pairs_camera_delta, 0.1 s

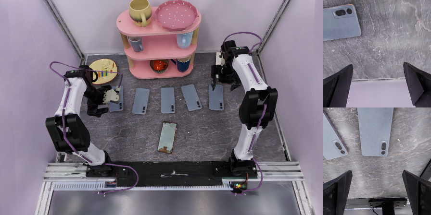R 306 -102 993, 5 30 95, 100 4 -7, 85. L -299 -2 967, 30 44 85, 0 89 -46, 85. Camera 989, -4 -46 -89

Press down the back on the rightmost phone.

R: position x=+0 y=+2 z=+4 rotation rx=-0.7 ry=-0.1 rz=-0.3 grip=+1 | L: position x=+0 y=+0 z=+0 rotation rx=-0.1 ry=+0.0 rz=+0.0 grip=+1
